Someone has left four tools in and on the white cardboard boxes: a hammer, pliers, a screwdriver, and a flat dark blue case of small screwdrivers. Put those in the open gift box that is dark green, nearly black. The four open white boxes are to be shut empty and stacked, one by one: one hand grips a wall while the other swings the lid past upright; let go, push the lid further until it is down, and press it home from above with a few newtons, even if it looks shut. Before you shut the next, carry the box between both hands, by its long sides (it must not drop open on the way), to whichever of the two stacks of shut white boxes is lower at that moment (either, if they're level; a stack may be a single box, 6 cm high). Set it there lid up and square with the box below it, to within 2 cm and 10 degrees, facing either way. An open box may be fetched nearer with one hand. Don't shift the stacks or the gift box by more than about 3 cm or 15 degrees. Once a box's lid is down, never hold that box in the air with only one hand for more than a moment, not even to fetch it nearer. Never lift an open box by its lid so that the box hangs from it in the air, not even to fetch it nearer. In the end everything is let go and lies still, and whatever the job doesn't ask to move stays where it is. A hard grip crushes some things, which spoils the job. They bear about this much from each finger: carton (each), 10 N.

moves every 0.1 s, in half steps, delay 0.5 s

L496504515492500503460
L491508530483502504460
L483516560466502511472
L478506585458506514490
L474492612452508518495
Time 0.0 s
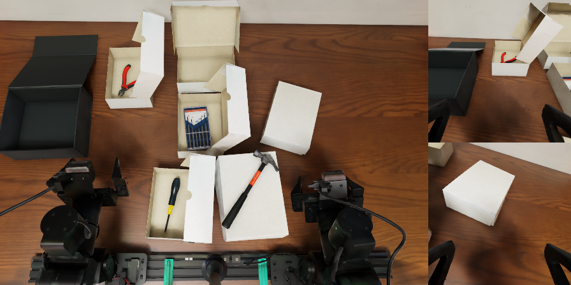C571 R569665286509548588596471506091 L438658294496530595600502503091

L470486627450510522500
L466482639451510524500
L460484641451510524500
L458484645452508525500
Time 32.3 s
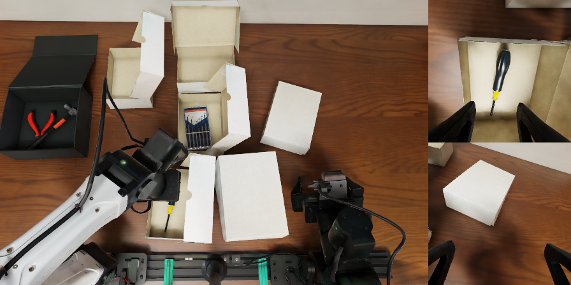C571 R569665286509548587596471506091 L475677280514599506599486496040

hold
L503510501
L506520501
L507540500
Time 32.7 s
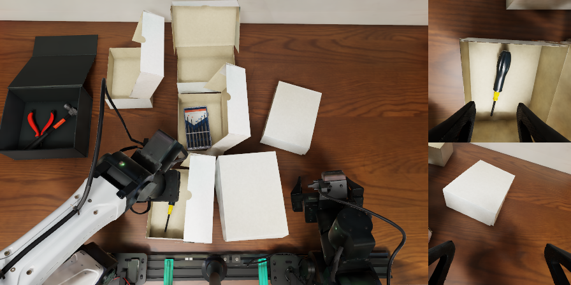C571 R569665286509548587596471506091 L475676280514599508599486496040

L507558500496498501500
L505570497491498504500
L503572493489496505500
L504560492491498504500
L502550492492498503500
L501542494492498503500
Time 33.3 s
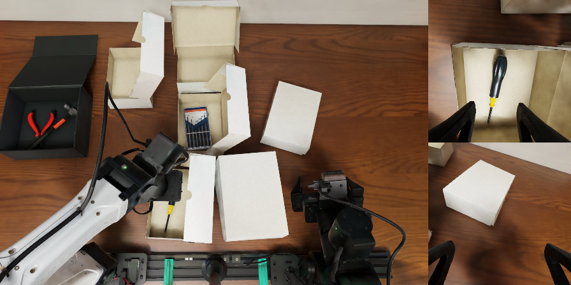C571 R569665286509548587596471506091 L477680281517598511599484495040

L501540494492498503500
L500536493492500503500
L499530491494500502500
L499520491494500502500
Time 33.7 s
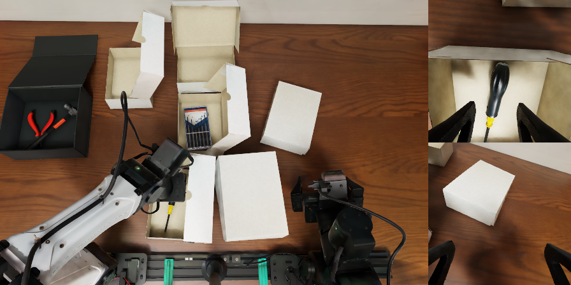C571 R569665286509548587596471506091 L478689282516598509599484497040

L499514491495500503500
L498512494495500503500
L498512494495500503500
L497512495495500503500
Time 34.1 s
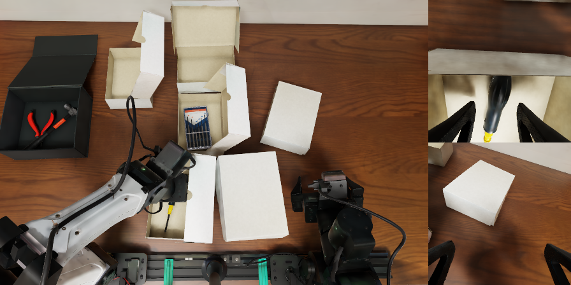C571 R569665286509548587596471506091 L479695282516598509599484497040

L497512495495500503500
L498508497
L499504498
hold
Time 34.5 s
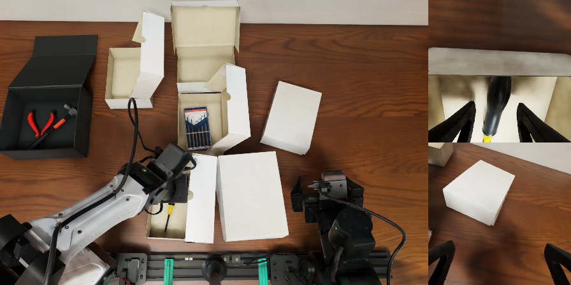C571 R569665286509548587596471506091 L479695282516598509599484497040

hold
L500500500499500498495
L500500500499500498495
L500500500499500498493
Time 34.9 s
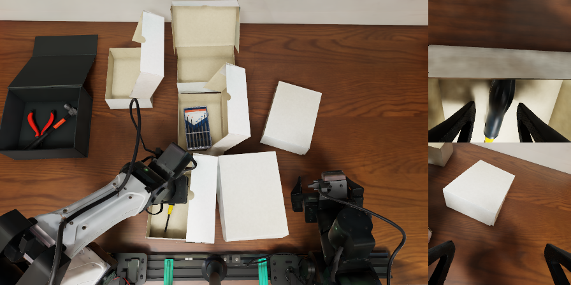C571 R569665286509548587596471506091 L478696281515599507599485497040

L502500499499500498493
L502500499499500498493
L502500499499500498493
L502500499500500500493
L502498499500500500493
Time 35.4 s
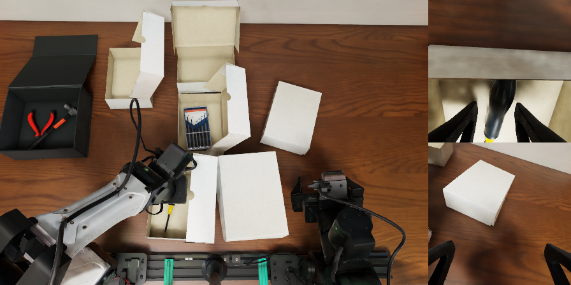C571 R569665286509548587596471506091 L478697281514599507599486497033

L500500500500500500493
L500500500500500500493
L500500500500500500493
L500500500500500500495
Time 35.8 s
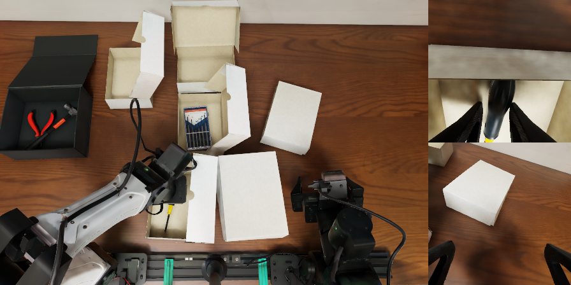C571 R569665286509548587596471506091 L478697281514599507599486497024

L500500500500500500495
L500500500500500500506
hold
hold
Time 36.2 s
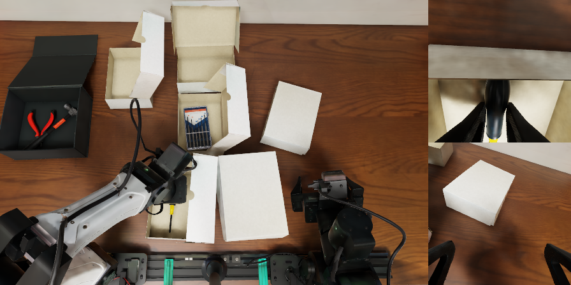C571 R569665286509548587596471506091 L478697281515599507599486497019

hold
L501490504
L500482510
L501460516
L506438527
L515416536508500494500
L519402538512500492500
L514394532512500492500
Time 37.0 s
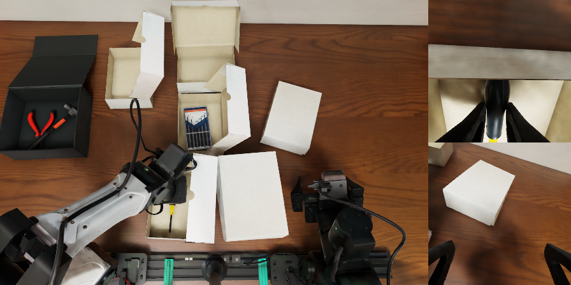C571 R569665286509548587596471506091 L478697281514599507599486498019

L511394527512500492500
L497402531512504492500
L483410536512508492500
L450432551512516492500
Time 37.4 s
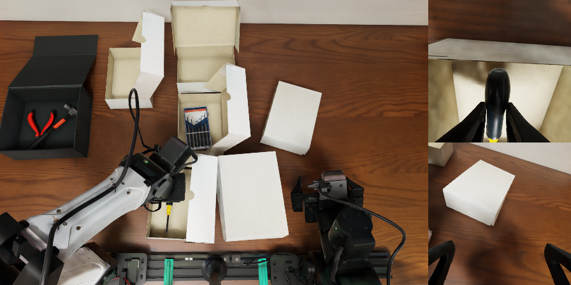C571 R569665286509548587596471506091 L477689281511599502599489498019

L426448565513526494500
L398460578514538495500
L384464586513548498500
L377472590512556499500
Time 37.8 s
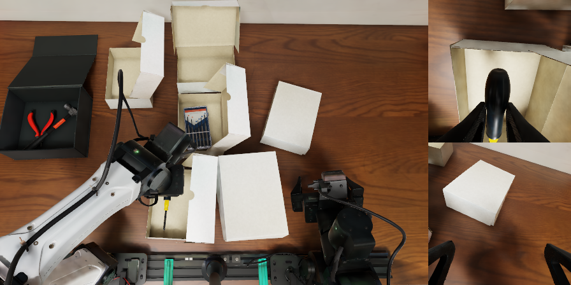C571 R569665286509548587596471506091 L476676283511599502599489499019

L375476590510560500500
L375476590512562499500
L373476591512562499500
L372476589513562501500
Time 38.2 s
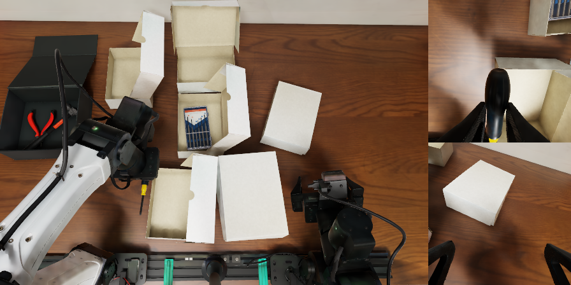C571 R569665286509548587596471506091 L462671291513599504599487494019

L370478590513560501500
L369478589513558501500
L367480590513558501500
L382486580510552500500
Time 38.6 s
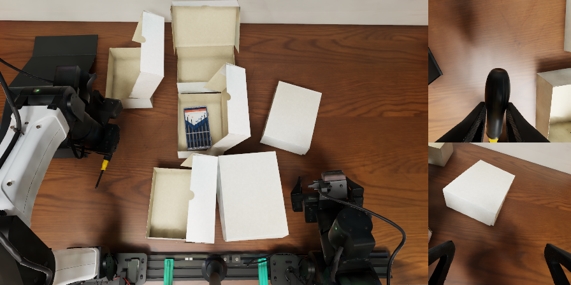C571 R569665286509548587596471506091 L439670306514599502596487475019

L396490571507546500500
L430500550502536499500
L453506534501526497500
L475526517498516497500
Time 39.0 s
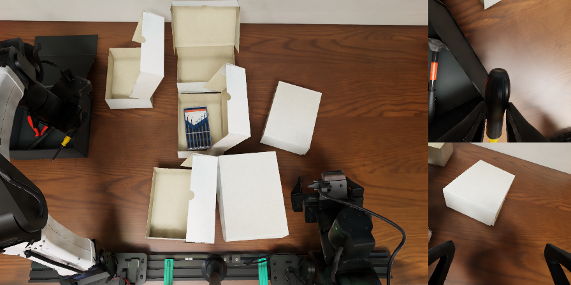C571 R569665286509548587596471506091 L417668319514599501588488453019

L483542511496510498500
L489564505497506499500
L489580502
L496578491
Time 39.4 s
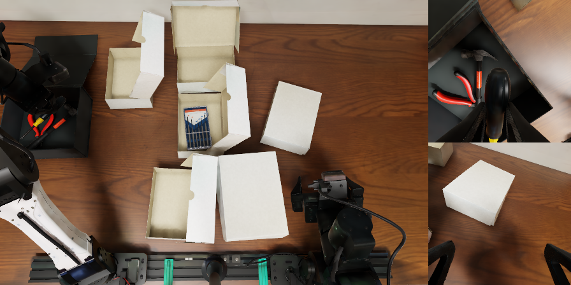C571 R569665286509548587596471506091 L402669329516599498577486438019

L498572487493502497500
L498550489
L496534491
L494518492496500498524
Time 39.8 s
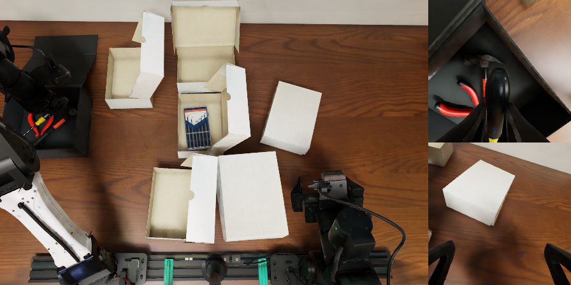C571 R569665286509548587596471506091 L400679332516599498574486434019

L496512493497500499524
L496510493497500499513
L496510493
L496510493
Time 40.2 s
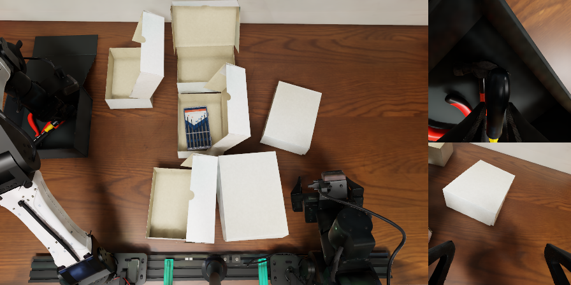C571 R569665286509548587596471506091 L400687331517598496573484434019

L496510493
L496508493
L494506494
L495504496
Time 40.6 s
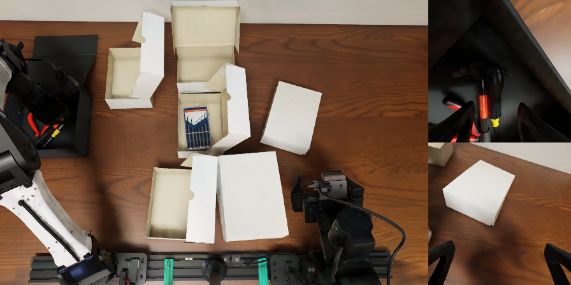C571 R569665286509548587596471506091 L400688331517598496573484434042

hold
hold
hold
hold
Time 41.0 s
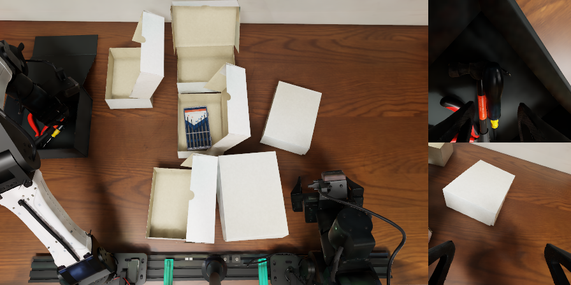C571 R569665286509548587596471506091 L400688331518598495573483434042

L500478500
L500456500
L507414500503498501540
L509376506508496504540
L539364493512488507520
L565358482515480512500
L606370460513470513500
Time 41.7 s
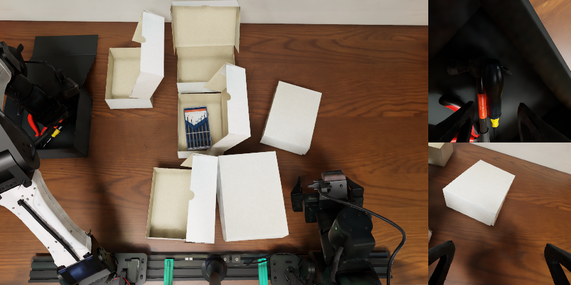C571 R569665286509548587596471506091 L400688329519598492573480434042

L636396444508464512500
L653430447504458509500
L655448461504454509500
L661462473503452508500
